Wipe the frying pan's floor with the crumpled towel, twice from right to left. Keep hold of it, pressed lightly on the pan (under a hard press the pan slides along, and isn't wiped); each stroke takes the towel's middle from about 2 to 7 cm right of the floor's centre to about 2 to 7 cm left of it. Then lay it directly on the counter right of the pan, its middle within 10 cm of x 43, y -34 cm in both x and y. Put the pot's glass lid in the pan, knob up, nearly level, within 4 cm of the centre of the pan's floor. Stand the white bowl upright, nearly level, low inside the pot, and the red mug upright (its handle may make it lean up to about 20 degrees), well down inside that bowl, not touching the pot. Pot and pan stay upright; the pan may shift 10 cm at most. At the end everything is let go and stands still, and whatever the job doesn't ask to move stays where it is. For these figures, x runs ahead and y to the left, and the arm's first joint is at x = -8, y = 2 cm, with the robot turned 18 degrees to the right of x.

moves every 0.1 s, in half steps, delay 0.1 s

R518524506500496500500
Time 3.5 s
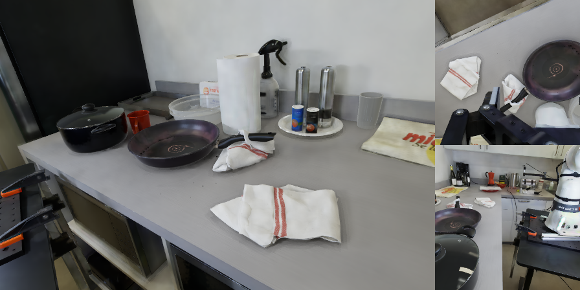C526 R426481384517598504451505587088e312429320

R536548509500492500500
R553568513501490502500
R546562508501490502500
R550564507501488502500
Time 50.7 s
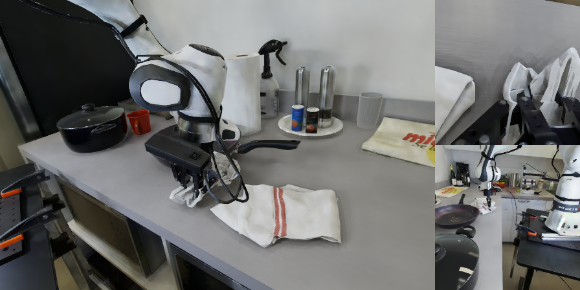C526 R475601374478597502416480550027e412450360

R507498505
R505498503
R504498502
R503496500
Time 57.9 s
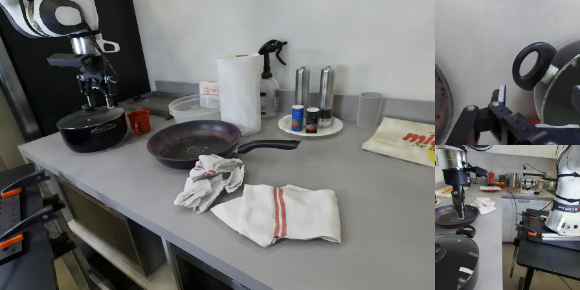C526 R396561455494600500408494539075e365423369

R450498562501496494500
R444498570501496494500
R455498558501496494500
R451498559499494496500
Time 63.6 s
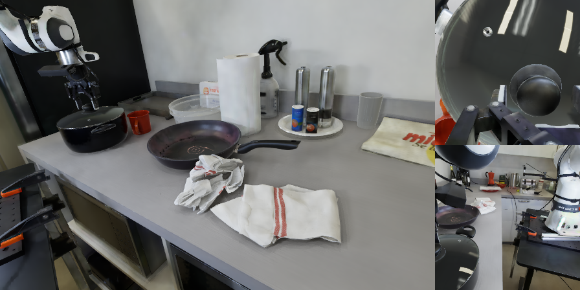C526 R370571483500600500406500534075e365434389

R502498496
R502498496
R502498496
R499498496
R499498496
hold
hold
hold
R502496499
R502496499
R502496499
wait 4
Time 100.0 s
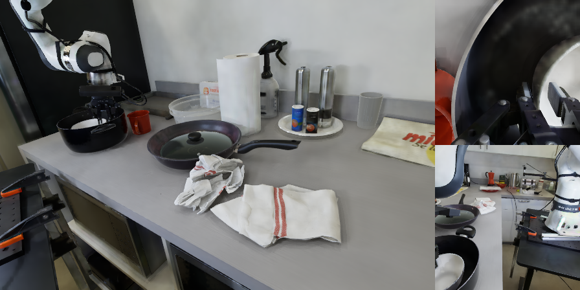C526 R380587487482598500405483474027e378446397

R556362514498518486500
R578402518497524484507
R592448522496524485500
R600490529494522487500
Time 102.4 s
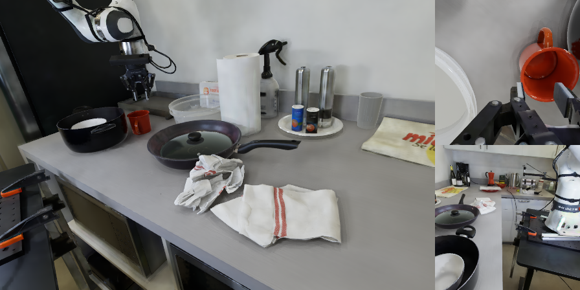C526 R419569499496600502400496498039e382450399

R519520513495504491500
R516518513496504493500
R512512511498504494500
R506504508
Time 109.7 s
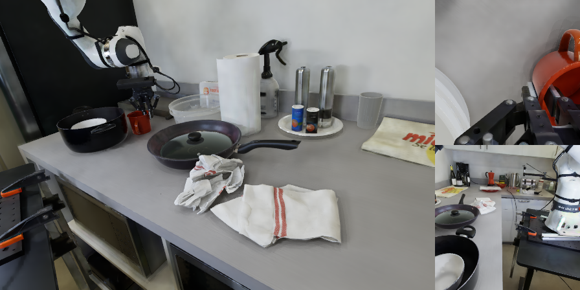C526 R421590500500600500400500500008e384462406

R500500503501500502493
R498506501501498502493
R498508501501498502493
R500506503
R500506503
R500506503
R500506503
R500506503
R500506503
R500506503
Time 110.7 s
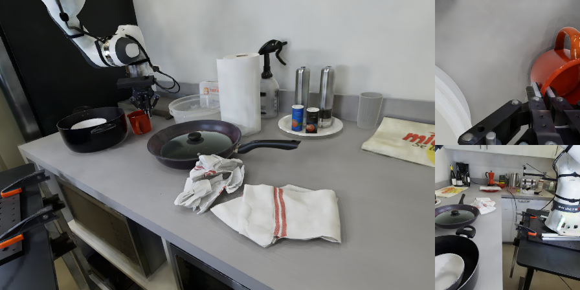C526 R421589500500600500400500500007e384462406

R500506503
R498504504
R498504504
R500504503
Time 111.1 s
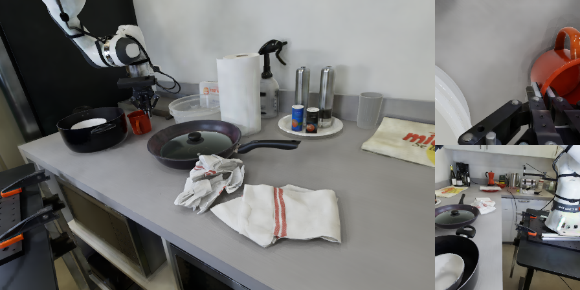C526 R421589500500600500400500499007e384462406

R500504503
R501472504
R505440506
R509398508497502500493
R511360507
R507326502490502501493
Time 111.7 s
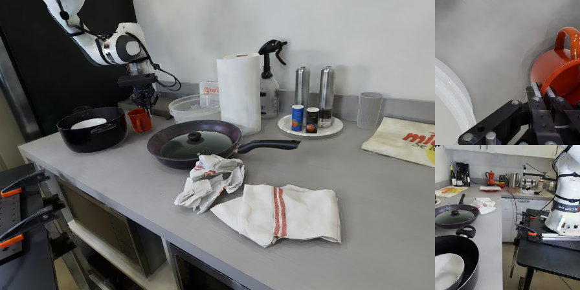C526 R423583502501600500400501499007e384460405

R502356496491502502493
R498354494490502501493
R469384484488502502493
R441404476488502502493
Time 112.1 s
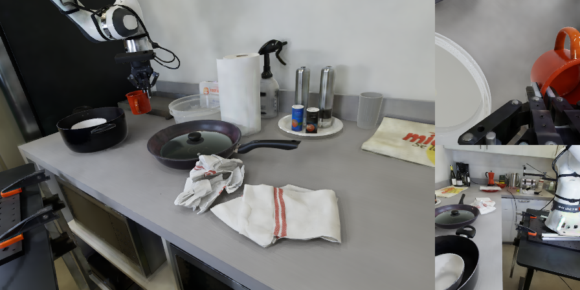C526 R424565503501600497400501499007e381453402

R423418470487502500493
R407440463487502500493
R398458455489506499493
R395470449489508499493
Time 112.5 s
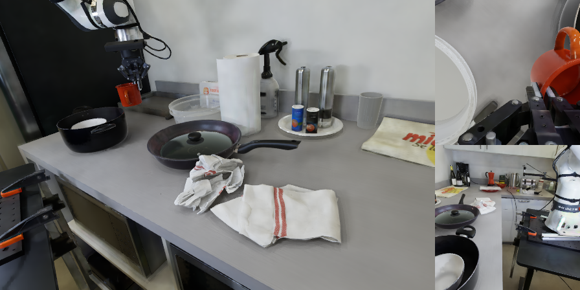C526 R413559502500600493400499496007e378449400

R421474452490508498493
R423474452492508496493
R422474450492508496493
R414476450493508495493
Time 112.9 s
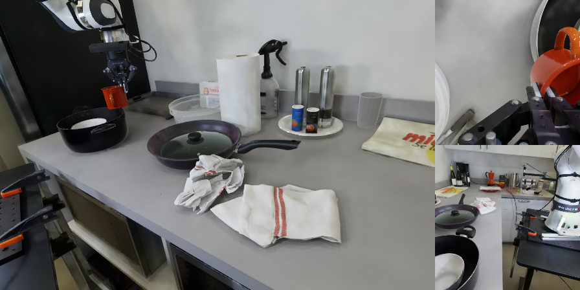C526 R401560498499599489400498496007e373445399

R430474457493508495493
R429484458495508494493
R428494461495508494493
R421504459494508492493
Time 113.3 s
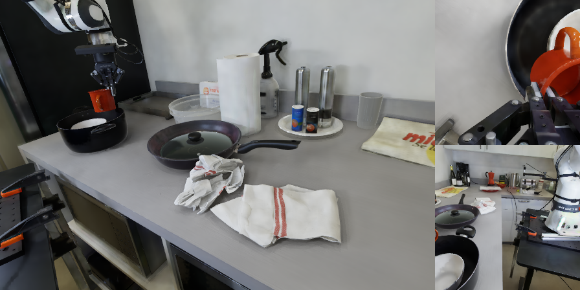C526 R389561494498599485400498496007e370443398

R439498465496508493493
R450514469495508491493
R463528471494508492493
R468544474492508491494
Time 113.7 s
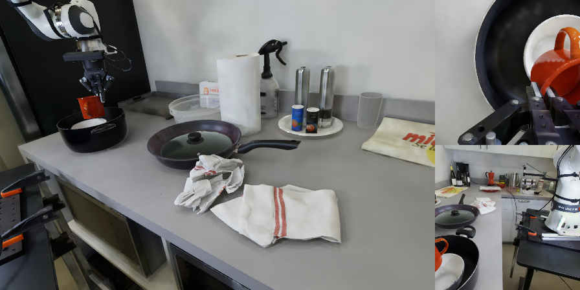C526 R379567490498598482400497497007e367443399

R479536481495506491494
R489540491497506490494
R501538494499506490493
R507534496499506490493
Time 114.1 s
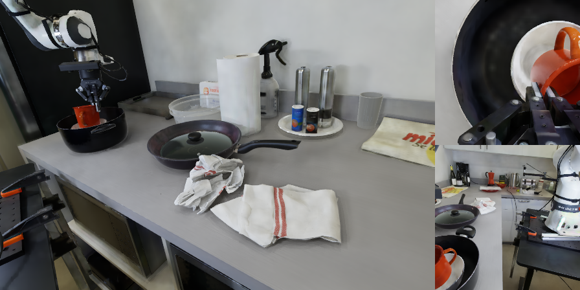C526 R375575487497598479400497497007e367445401

R510530497499506490494
R512524498499506490494
R513514500501506489494
R513508500501506489494
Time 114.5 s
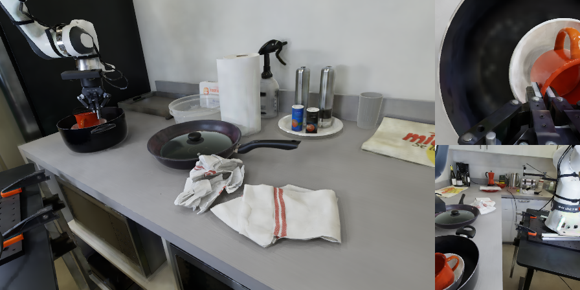C526 R375582487497598479400496497007e368448403

R512502498501506489494
R509502495502506490494
R508502494502506490494
R508504491502506490494
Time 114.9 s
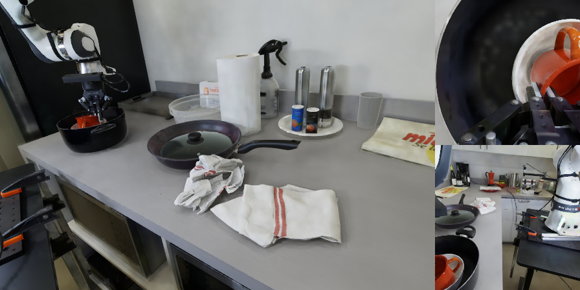C526 R375583486497598479400497498007e368449404

R508504491502506490493
R508502491499506490493
R507502489499506490494
R507502489499504490494
R505502491499504490494
R505502491499504490493
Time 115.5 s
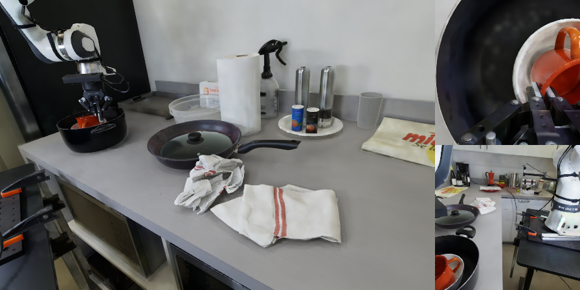C526 R375584486498598479400497498007e368449404

R505502491501504492493
R505502491501504492493
R505502491501504492493
R505502491501504492516
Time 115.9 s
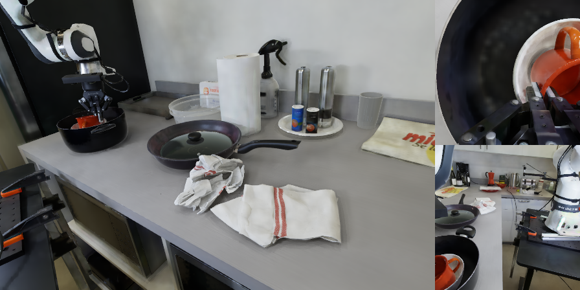C526 R375584486498598479400498498007e368449404

R505500491501504492515
R505500491501504494515
R508496494499504493505
R510490499501504494500
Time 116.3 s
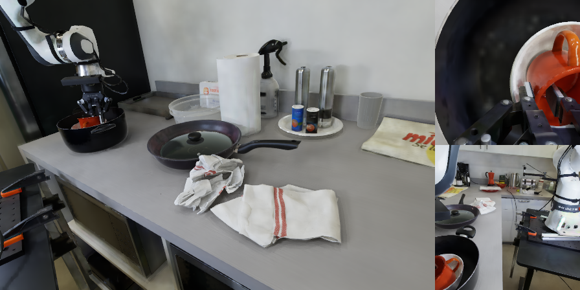C526 R375586485499598479400499499022e367449404

R507486502
R507486502
R506486501
R504488499
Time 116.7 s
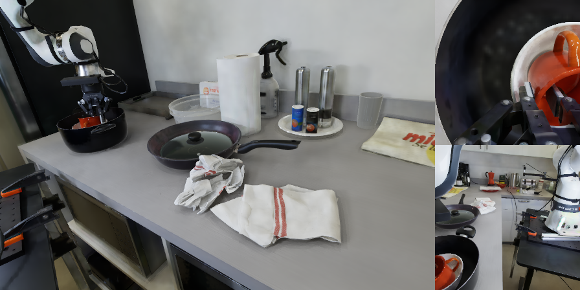C526 R376585486501598479400501500022e367448404

R502492499
R499498496
R498500494
R495502494
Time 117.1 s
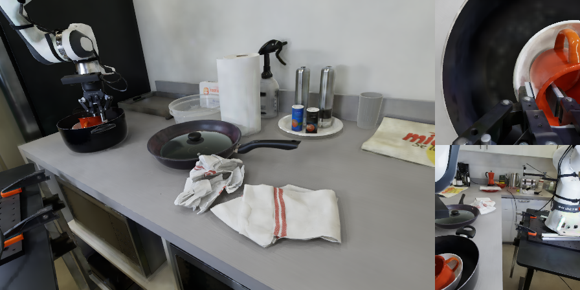C526 R377584486501598480400501500022e367448404

R496502495
R496500495
R496500498
hold
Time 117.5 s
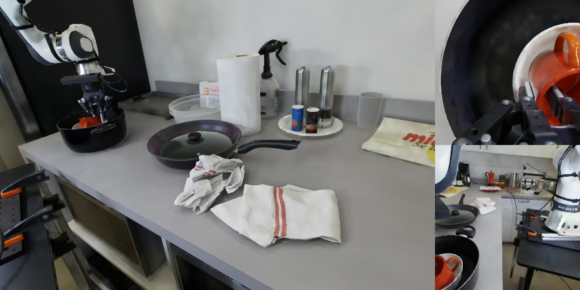C526 R376584485501598479400501500022e367447403

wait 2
R499456508
R501414517
R518378519500498500533
R534360521501500502533
R550360516500498503540
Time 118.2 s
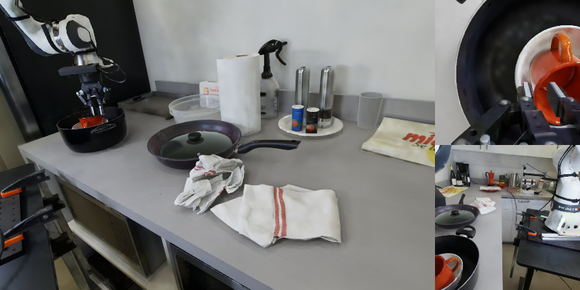C526 R379571487503598479400504501035e366443399

R560368513499498506540
R545414510501498507540
R523456509501498510535
R504492507501498510526
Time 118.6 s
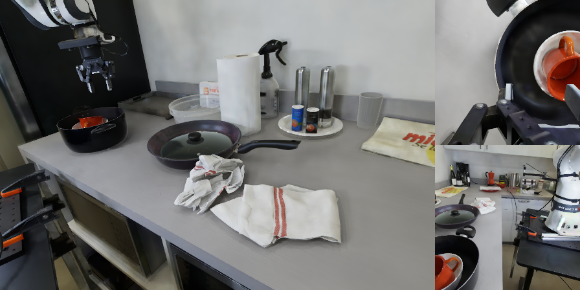C526 R387553487505598479400505501072e366438394

R492508509501498510516
R491512511501498510507
R491512511501498510500
R495510509499498508500
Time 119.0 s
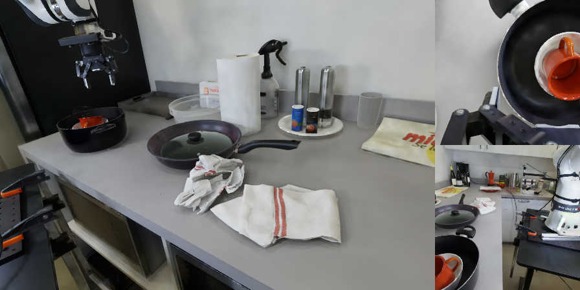C526 R386553487503598479400503501088e366437393

R499508511
R502504512
R502502509
R501500504
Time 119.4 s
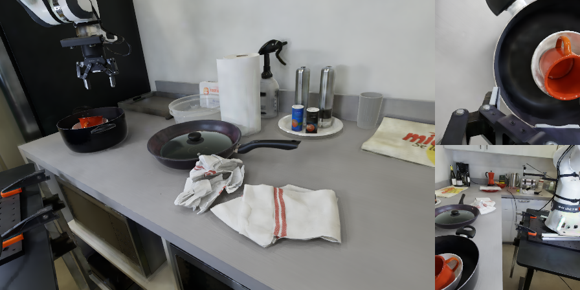C526 R386554488501598479400501500088e367438394

hold
hold
hold
hold
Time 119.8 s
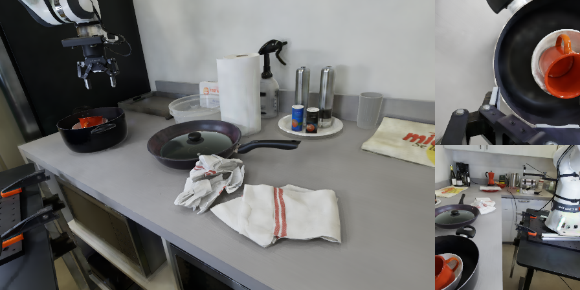C526 R386554489501598479400501500088e367439395

hold
hold
hold
hold
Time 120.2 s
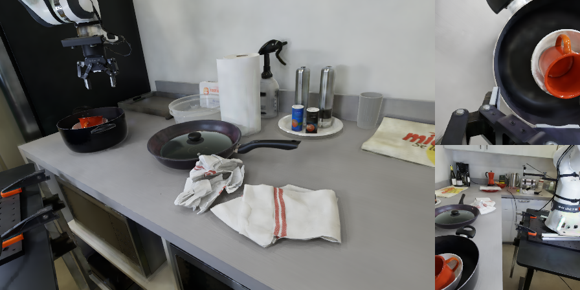C526 R386554489501598479400501500088e367439395

hold
hold
hold
hold
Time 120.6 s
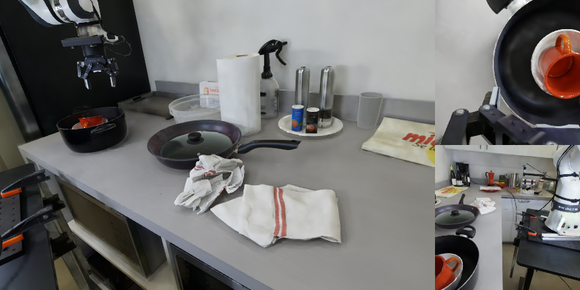C526 R386554489501598479400501500088e367439395

hold
hold
hold
hold
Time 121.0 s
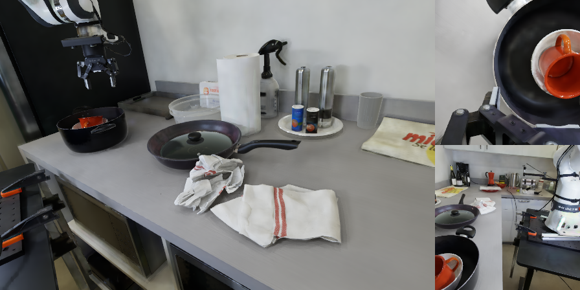C526 R386554489501598479400501500088e367439395

done
